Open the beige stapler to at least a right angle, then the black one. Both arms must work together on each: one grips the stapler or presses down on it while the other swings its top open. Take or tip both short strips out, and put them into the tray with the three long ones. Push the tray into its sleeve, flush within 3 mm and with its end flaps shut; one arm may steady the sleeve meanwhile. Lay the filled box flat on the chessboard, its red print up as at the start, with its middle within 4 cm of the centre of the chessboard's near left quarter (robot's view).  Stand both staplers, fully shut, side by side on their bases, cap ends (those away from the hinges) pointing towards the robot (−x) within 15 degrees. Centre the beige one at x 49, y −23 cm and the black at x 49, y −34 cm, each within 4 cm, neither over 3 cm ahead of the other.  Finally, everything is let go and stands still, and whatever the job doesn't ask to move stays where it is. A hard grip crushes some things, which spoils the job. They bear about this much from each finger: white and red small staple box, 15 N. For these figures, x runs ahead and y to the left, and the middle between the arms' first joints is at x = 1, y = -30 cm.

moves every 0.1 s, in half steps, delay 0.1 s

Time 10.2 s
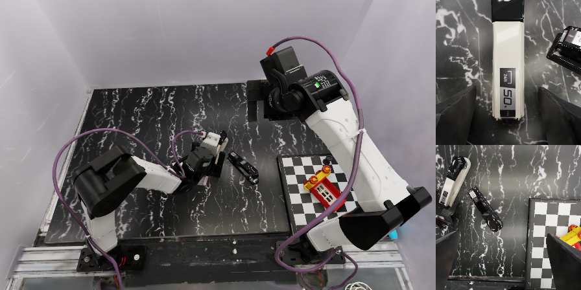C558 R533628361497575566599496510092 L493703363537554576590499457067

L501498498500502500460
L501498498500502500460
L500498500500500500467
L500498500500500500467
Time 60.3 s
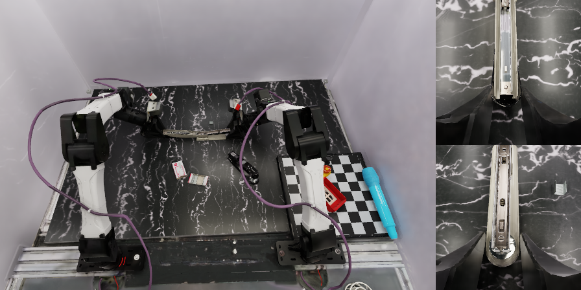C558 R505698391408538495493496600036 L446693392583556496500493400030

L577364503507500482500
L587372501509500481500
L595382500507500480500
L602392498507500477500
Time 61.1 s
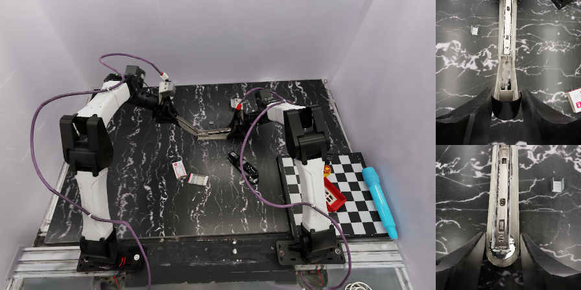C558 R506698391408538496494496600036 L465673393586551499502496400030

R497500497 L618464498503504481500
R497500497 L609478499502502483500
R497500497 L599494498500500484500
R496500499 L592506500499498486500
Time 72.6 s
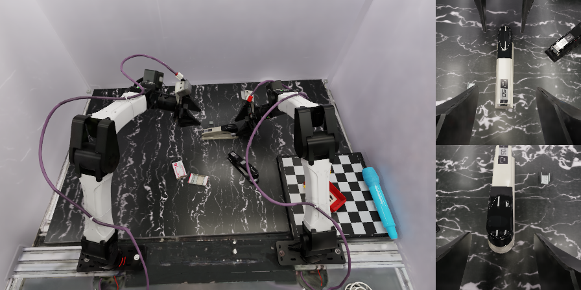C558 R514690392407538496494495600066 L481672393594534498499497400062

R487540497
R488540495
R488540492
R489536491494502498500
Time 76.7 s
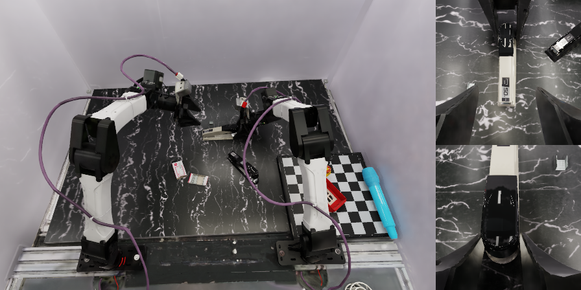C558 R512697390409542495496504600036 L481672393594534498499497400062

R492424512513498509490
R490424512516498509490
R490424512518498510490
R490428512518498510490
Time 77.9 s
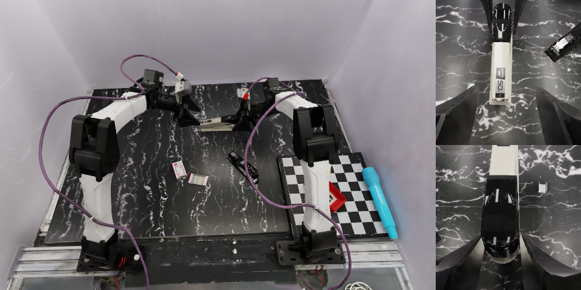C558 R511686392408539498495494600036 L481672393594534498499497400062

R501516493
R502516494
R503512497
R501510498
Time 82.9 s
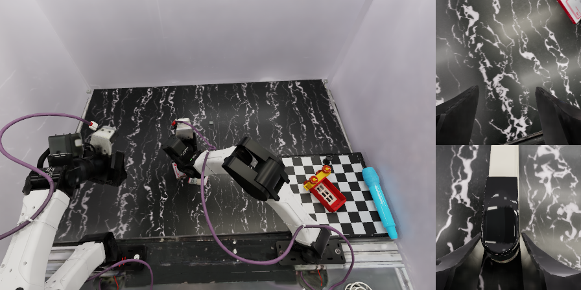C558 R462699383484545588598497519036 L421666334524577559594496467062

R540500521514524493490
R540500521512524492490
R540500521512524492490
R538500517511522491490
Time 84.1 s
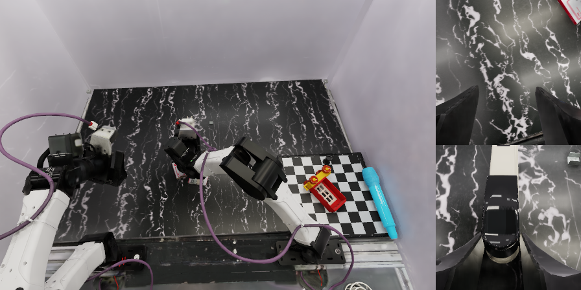C558 R467699386495539592600494508036 L421666334524577560594496467062

hold
R497500497
R497500497
R497500497
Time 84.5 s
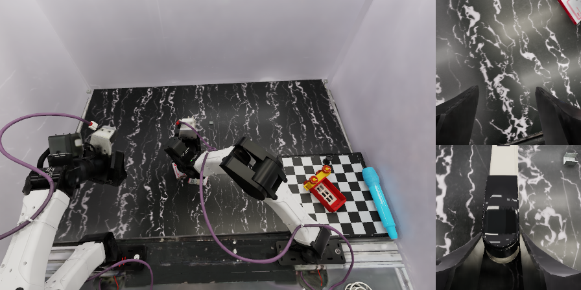C558 R467699386496539592600493507036 L421666334524577560594496467062

R495500496
R495500496
R497500497
R497500497
R496500499
R494500498499498502525
R497500497499498502525
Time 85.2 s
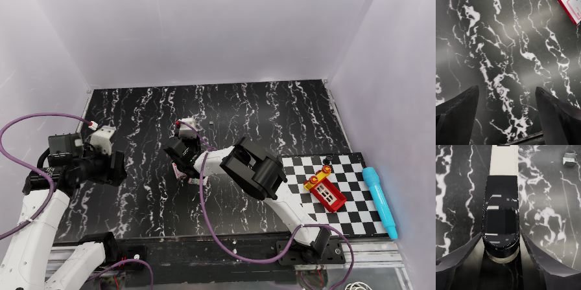C558 R467699386496539592599492507036 L421666334524577560594496467062

R496500499499498502524
R491500498
R491500498
R491500498
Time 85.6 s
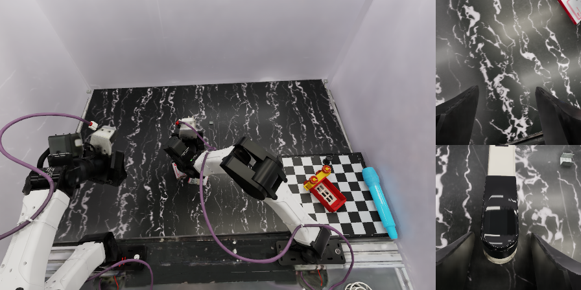C558 R468699386497540592599492507059 L421666334524577560594496467062

R493500499
R495494485
R495488472
R496476446
R501464425
R501430459496500502500
R501396511495504503500
R502388568493508508495
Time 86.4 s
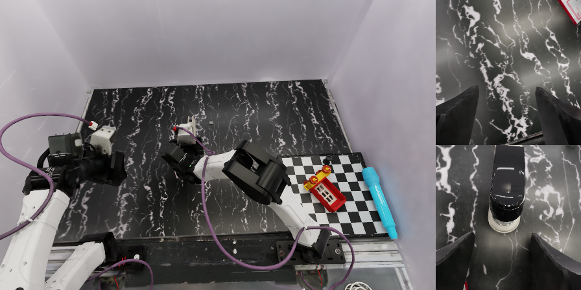C558 R466698377494546589598487513059 L421666334524577560594496467062

R503384600492512512495
R509402600492512512495
R512436590485510505492
R513474580479508500493
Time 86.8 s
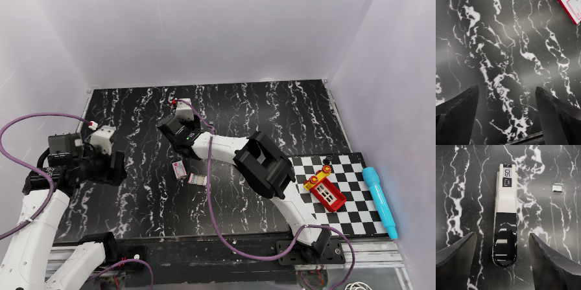C558 R466680394495548588599494509053 L421666334524577560594497467062

R514502557479506497495
R531510553474508496493
R545504555470510498493
R558500555470510501488
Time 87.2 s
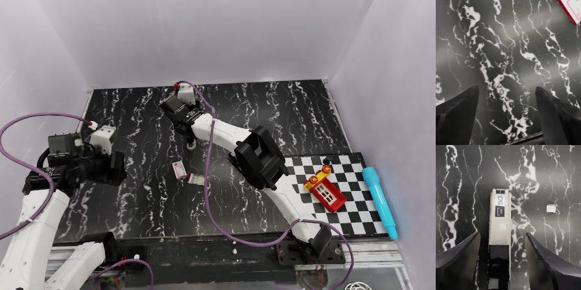C558 R468681404497560580599493509043 L421666334524577560594497467062

R574506546470512504492
R584520525472510499494
R564518515476508500500
R539518510486506504500
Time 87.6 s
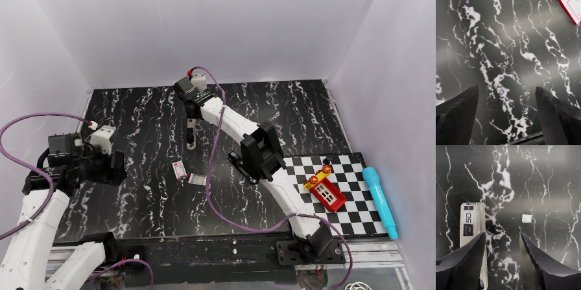C558 R481683412501572569600493505035 L421666334524577560594497467062

R523514510493504505500
R518514510499506504500
R514508512502506504500
R513500516505506504500
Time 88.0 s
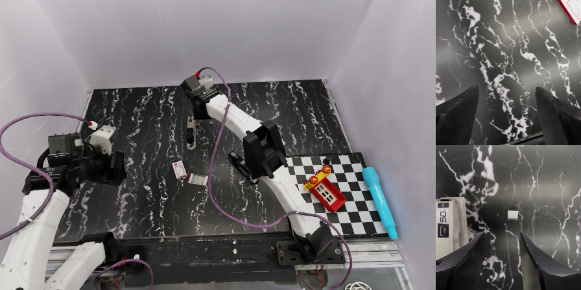C558 R484688411501577563600494506035 L421666334524577560594497467062

R514496520506506505500
R519498521507508504500
R517498523507508504500
R512490523510506503500
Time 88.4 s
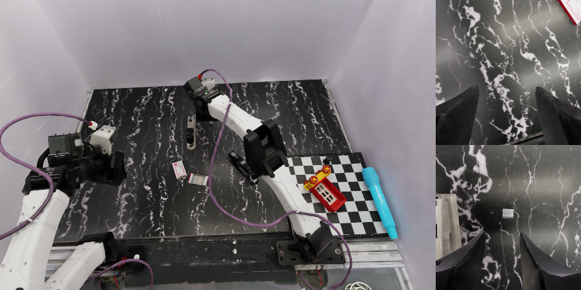C558 R487692410502580560600493506035 L421666334524577560594497467062

R505480525513506506500
R500480524513506506500
R500476524513506506500
R499470526516506506500
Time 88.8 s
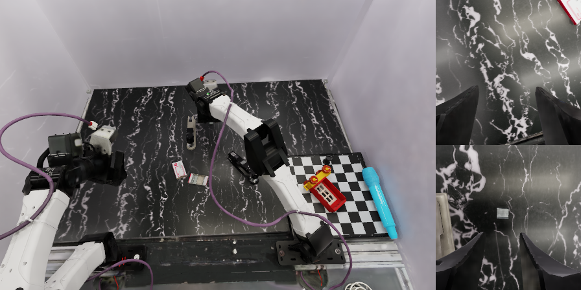C558 R487693410502580559600493506035 L421666334524577560594497467062

R499470526516506506500
R499470526515506505500
R500470524515506505500
R501470520513506503500
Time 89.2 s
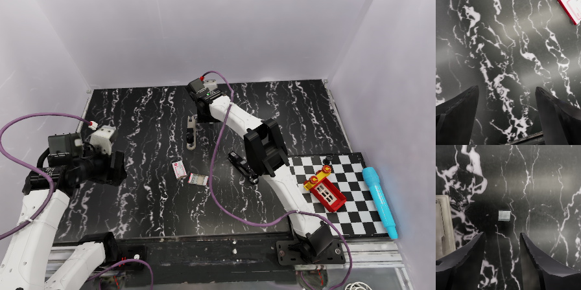C558 R487693411501580561600494505035 L421666334524577560594497467062

R501472517511504502500
R502476510507504501500
R502480504
R500482500
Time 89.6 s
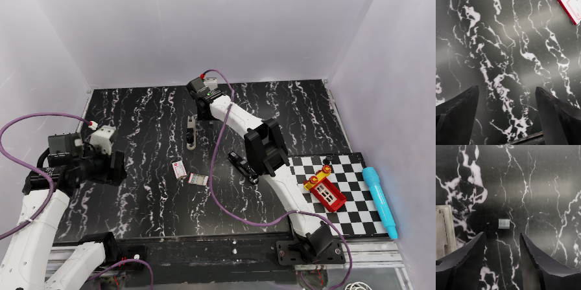C558 R487692413502577564600494504035 L421666334524577560594497467062

R500484500
R498486499
R498490499
R498494499
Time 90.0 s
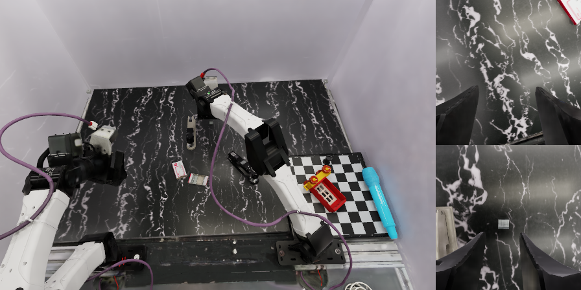C558 R487690414502576565600495503035 L421666334524577560594497467062

hold
R501506496
R501510496
R501510496
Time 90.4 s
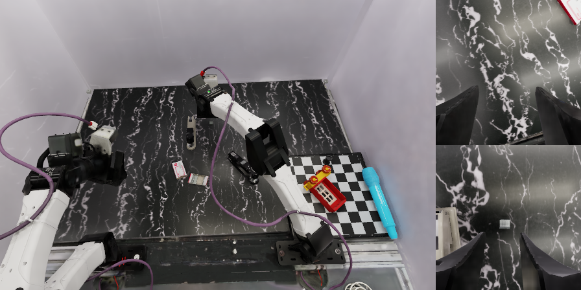C558 R487688414502576565600495503035 L421666334524577560594497467062

R500510497
R500510497
R500510497
R498508499
R498508499
R500526503
R500540506
R501550508500498500500
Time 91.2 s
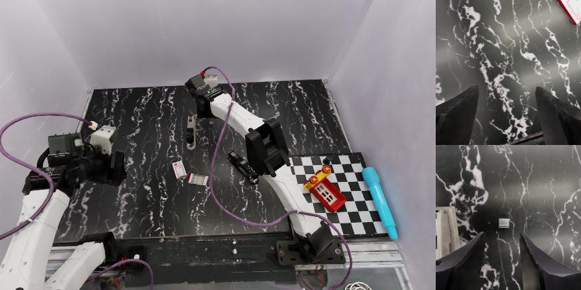C558 R487689414502576565600495503035 L421666334524577560594497467062

R501550508
R501548508
R500540513
R498538511
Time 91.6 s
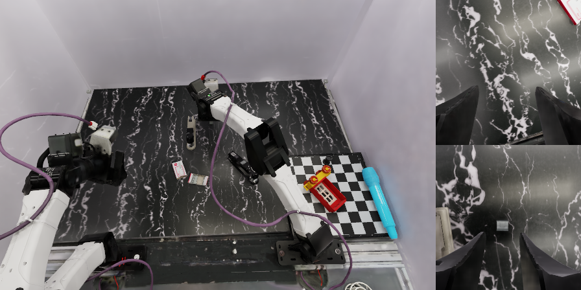C558 R488694414502576565600495502035 L421666334524577560594497467062

R499540510
R499538507
R500544506
R502546504
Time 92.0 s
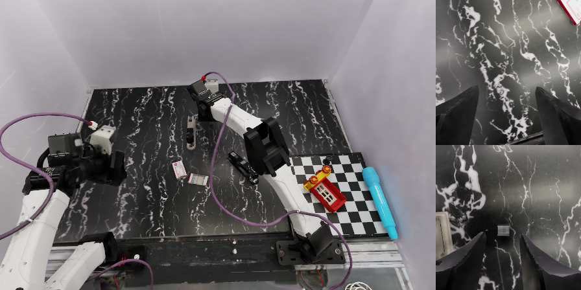C558 R487694415501575566600496502035 L421666334524577560594497467062

R500548503
R502548501494496498500
R502542501496496499500
R502540501
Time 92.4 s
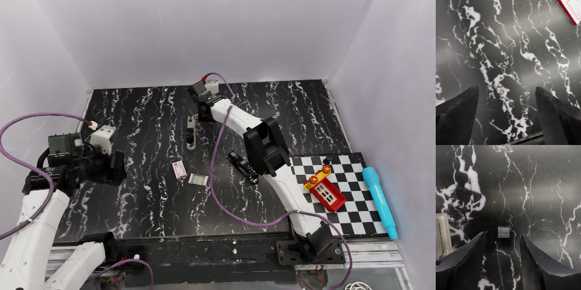C558 R487695415501575566600496502035 L421666334524577560594497467062

R502540501496496499500
R500538500494496498500
R500534500495496496500
R500530500495496496500
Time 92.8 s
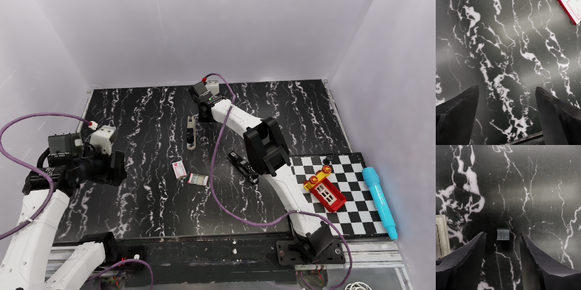C558 R488698415501576565600497503035 L421666334524577560594497467062

R498518499
hold
R499494502
R499494502
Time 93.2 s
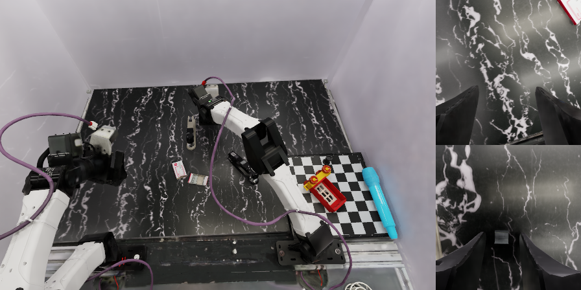C558 R488701415501577564600495504035 L421666334524577560594497467062

R499496502
R499496502
R499496502
R500496503
R500496503
R499496502
R499496502
R499496502502502501495
R499496502502502501495
R500498500502502501492
R500498500502502501492
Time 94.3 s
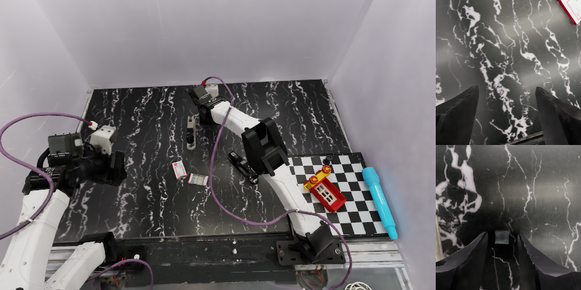C558 R488701415501577564600495504030 L421666334524577560594497467062

R500498500502502501492
R500498500500500500492
R501498498500500500492
R501498498500500500492
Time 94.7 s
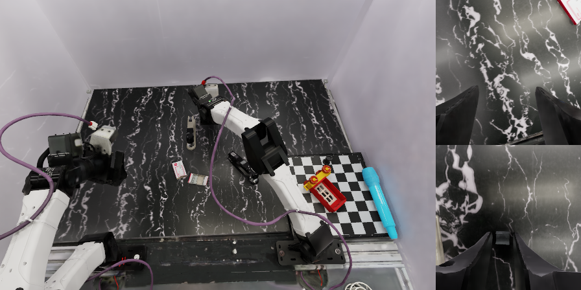C558 R487701415501576564600496504018 L421666334524577560594497467062

R501498498500500500492
R501500498500500500494
R501500498500500500495
R501500498500500500495
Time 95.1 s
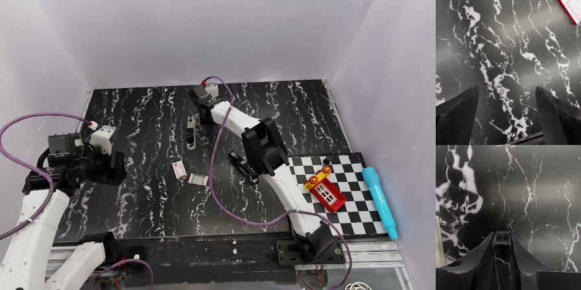C558 R487701415500576565600496504013 L421666334524577560594497467062

R501500498500500500495
R503500497498500499506
hold
R503488497
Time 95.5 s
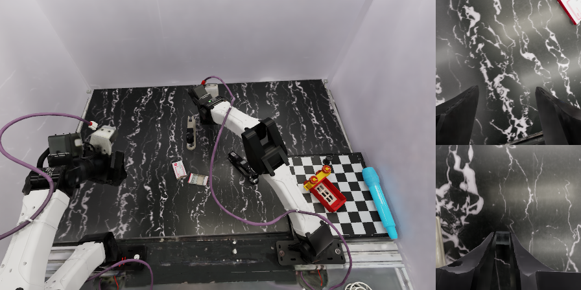C558 R487701415500576565600496504013 L421666334524577560594497467062

R503476497
R498468477
R497460458
R489456433500504500500
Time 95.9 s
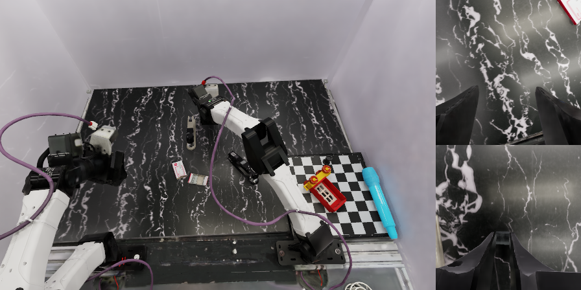C558 R488701414501577564600495504013 L421666334524577560594497467062

R487452414502506501500
R472448413506506502500
R465448415509506505500
R469450420510510506500
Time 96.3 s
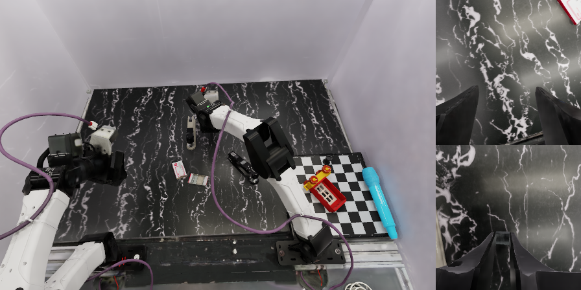C558 R487698400503579561600493504013 L421666334524577560594497467062

R476456424510512506500
R480460422509514505500
R480462419509514505500
R481464418509514502500
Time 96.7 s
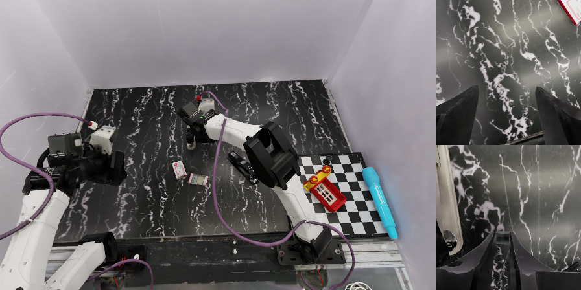C558 R484695387505578562600494500013 L421666334524577560594497467062

R483466412507514501500
R488470410506514500500
R493474410506514500500
R496476407504514498500
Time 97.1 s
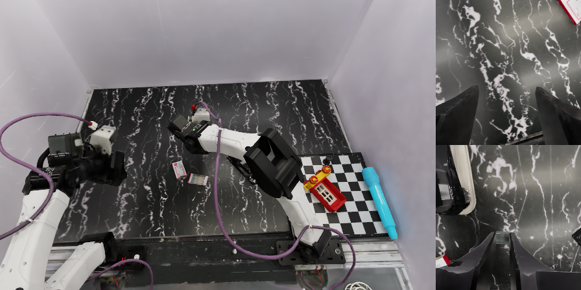C558 R480692373506577563600496496013 L421666334524577560594497467062

R497478408504514498500
R497478408503514497500
R500482408503514497500
R503486410503514497500
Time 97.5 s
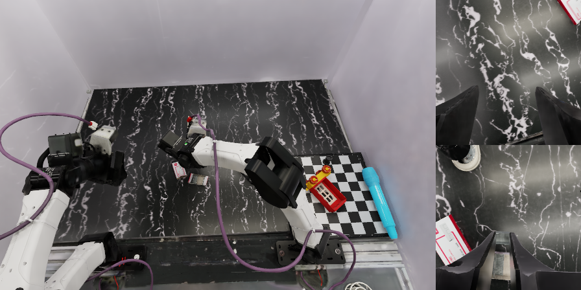C558 R476691360507577563600497493013 L421666334524577560594497467062

R508488420502514494500
R511488435502512494500
R513488448504512495500
R514488459505510494500
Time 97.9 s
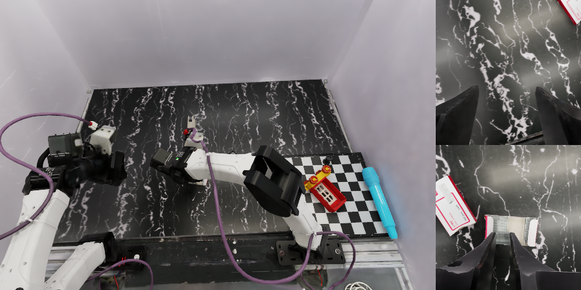C558 R475691349509577563599497489013 L421666334524577560594497467062

R514488465505508494500
R513488469504504493500
R514488472504504493500
R515488476504504493500
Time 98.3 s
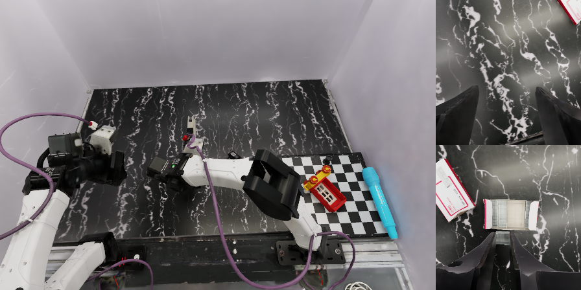C558 R474692344510577563599497487013 L421666334524577560594497467062

R515488476504504493500
R515490476504502493500
R514490481504502493500
R515488486504500493500
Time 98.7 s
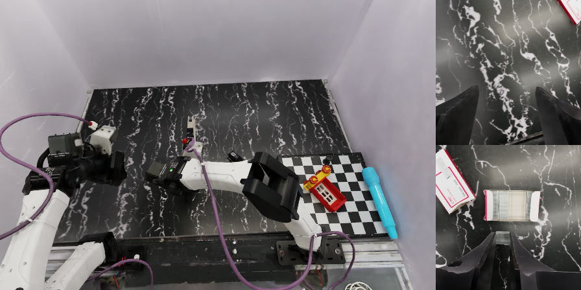C558 R474692342510577563599498486013 L421666334524577560594497467062

R515486492504500493500
R517486496504500493500
R517486496504500493500
R517486496504500493500
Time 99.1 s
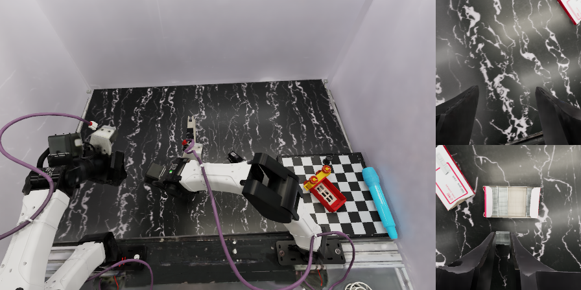C558 R474692341511577563599498486013 L421666334524577560594497467062

R514486496504500493500
R510490495504500495500
R505496497
hold
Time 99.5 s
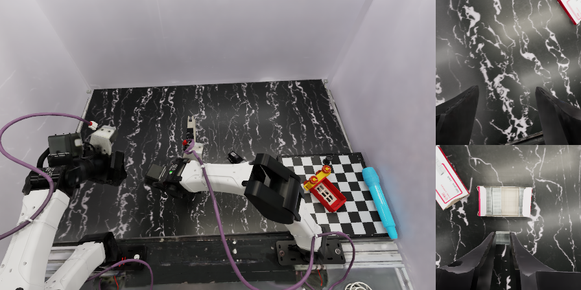C558 R476690340513576564599495486013 L421666334524577560594497467062

hold
hold
hold
R507510517
R512518526
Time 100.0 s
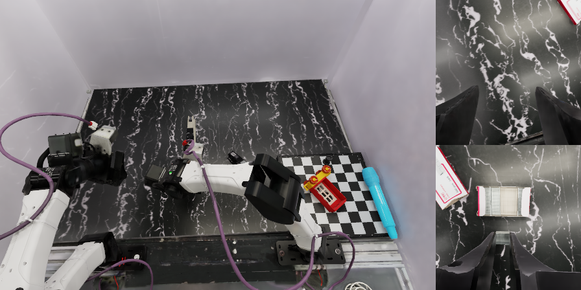C558 R476690340513575564599495486013 L421666334524577560594497467062

R515522534
R507514532
R498512530
R490512521
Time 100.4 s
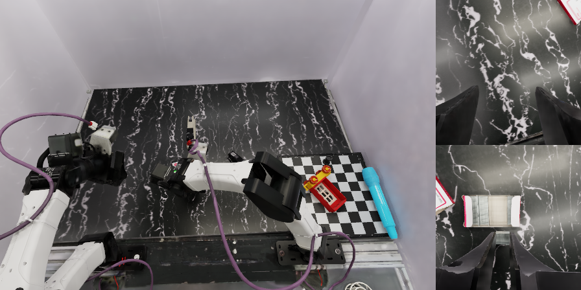C558 R479694343516575564598493484013 L421666334524577560594497467062

R491516516
R494518516
R497518516
R495520515
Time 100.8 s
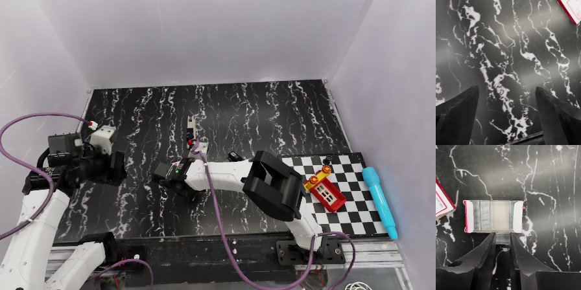C558 R479695344514575564599494485013 L421666334524577560594497467062

R494524510
R492522509
R493520508
R493516508
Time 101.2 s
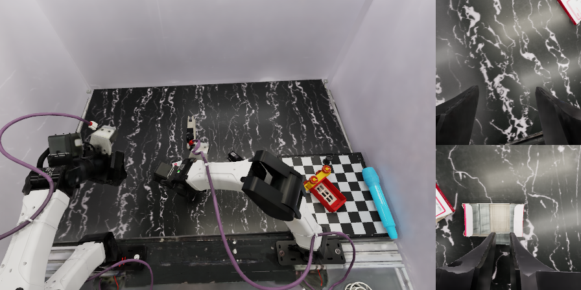C558 R479696345513575565599495485013 L421666334524577560594497467062

R496516507
R496516507
R496516507
R498516506
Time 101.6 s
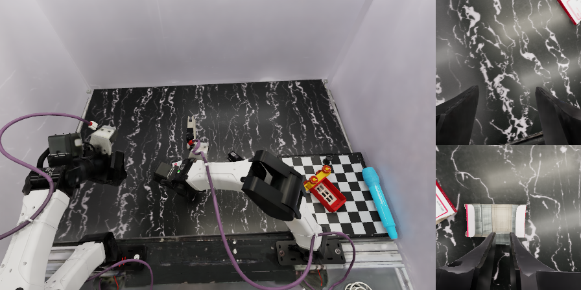C558 R479696345513575565599496485013 L421666334524577560594497467062

R499516504
R500516500
R500512497
R498508496
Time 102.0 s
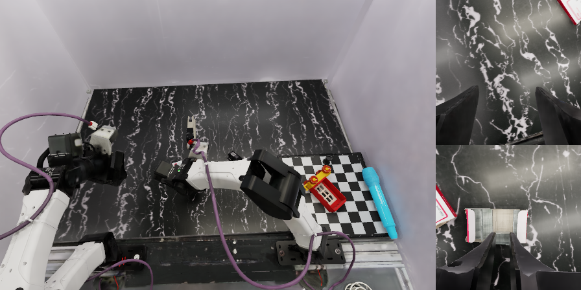C558 R479698346513575565599495486013 L421666334524577560594497467062

R498502496
R498502496
hold
hold
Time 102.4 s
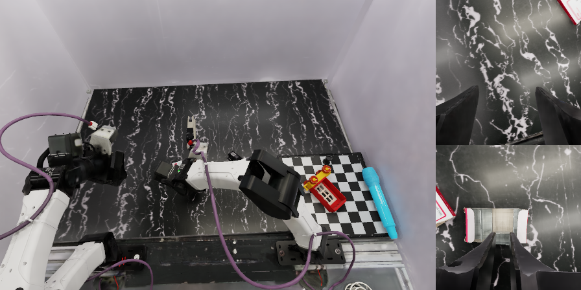C558 R479698346513575565599495486013 L421666334524577560594497467062

hold
hold
R501500498500500500514
R501500498500500500511
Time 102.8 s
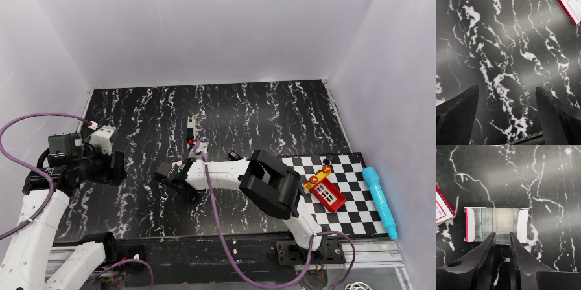C558 R479698346513575564599495486015 L421666334524577560594497467062

R501500498500500500509
hold
hold
hold
